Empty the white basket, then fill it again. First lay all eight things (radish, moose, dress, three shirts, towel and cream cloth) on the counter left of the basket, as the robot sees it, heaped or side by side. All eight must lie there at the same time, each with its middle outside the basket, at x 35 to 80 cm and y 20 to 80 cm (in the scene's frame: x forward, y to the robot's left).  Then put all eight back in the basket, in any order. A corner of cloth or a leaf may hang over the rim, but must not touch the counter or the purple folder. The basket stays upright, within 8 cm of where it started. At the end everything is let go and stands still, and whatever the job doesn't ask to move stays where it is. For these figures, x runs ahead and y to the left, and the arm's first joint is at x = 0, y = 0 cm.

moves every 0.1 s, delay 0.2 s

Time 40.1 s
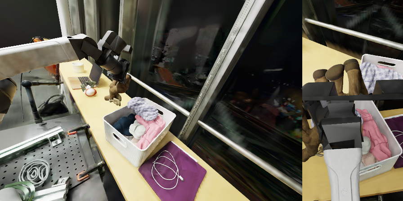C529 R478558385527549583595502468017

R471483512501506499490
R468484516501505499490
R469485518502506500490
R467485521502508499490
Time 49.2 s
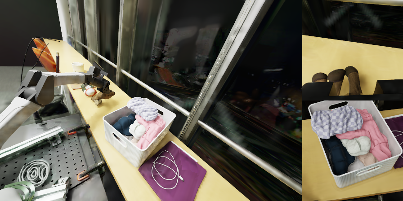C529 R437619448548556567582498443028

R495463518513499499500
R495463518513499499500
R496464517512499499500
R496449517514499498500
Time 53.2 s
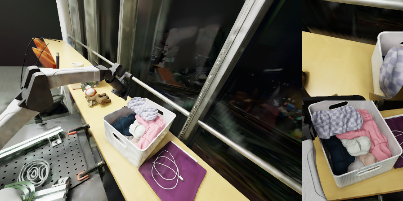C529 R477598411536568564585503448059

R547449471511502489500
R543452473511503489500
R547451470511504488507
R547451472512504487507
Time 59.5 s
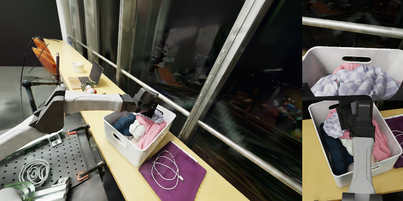C529 R524603391544542579587500451052

R494469500505499499490
R492453498507499498490
R491443497508499497490
R490434496509499496490
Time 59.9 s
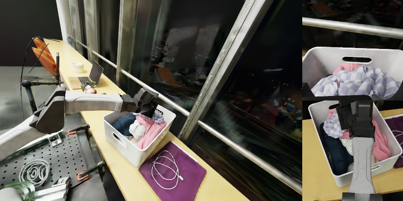C529 R524603391544541580587501451052

R490436497508499495490
R491439497507499495490
R493443497507499494490
R494445497506499494490
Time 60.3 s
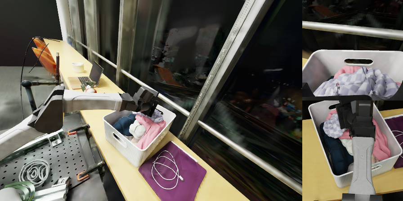C529 R523601391543540581587504451052

R494445497506499493490
R494445497506499493490
R495447498506499493490
R496455498505499494460
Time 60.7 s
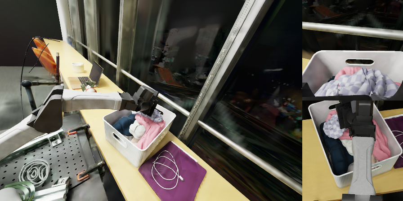C529 R522599391543540581587505452050

R499471498503500495473
R501488498501501497474
R502501499500501499474
R503507499499501500474
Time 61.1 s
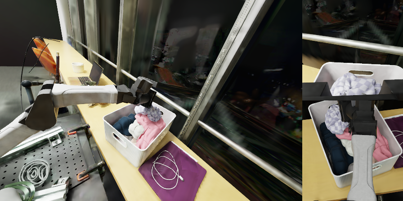C529 R520586391544533584588502453026

R503508499
R503507499
R503507499
R503507499
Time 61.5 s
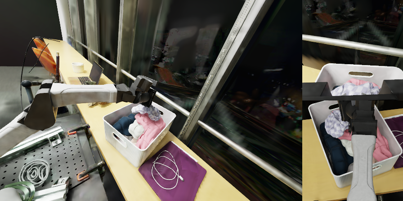C529 R520585391544532584588502453026

R503507499
R503506499
R502505500
R502504500
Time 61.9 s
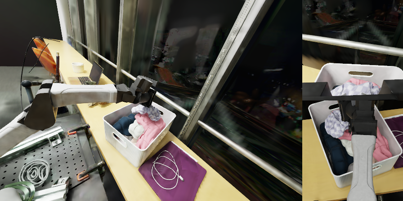C529 R520585391544533584588502453026

R502504500
R502504500
R501504500
R497490499501500500490
R492477497502500499490
R481457500504500499490
R471439503505500498490
R463433511506500497490
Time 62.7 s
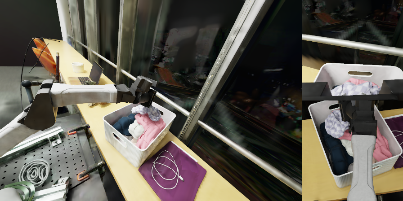C529 R521586391545533583588501452026

R458434519506500497490
R454444527505500497490
R455465532
R459480533
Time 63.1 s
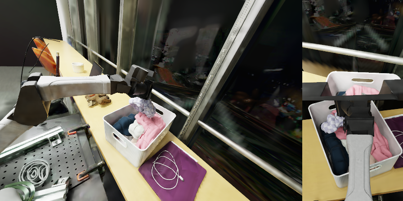C529 R514572394547528584587500451026

R464488531500502503490
R466491530501503502490
R466490531501503502490
R465490533502503501490
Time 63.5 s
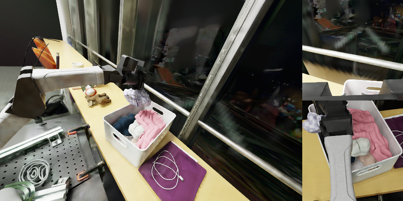C529 R503567405547526584588499452026

R464491535503503501490
R466492535504503500490
R470493534504503500490
R474501533503504500490
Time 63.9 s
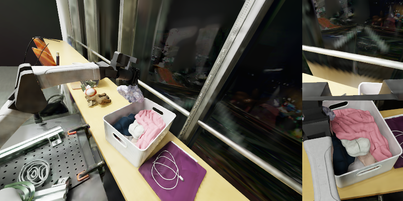C529 R492567417547527584587500451026

R477510532502504500490
R479514532502504501490
R482523529500503502490
R484530526498502503490
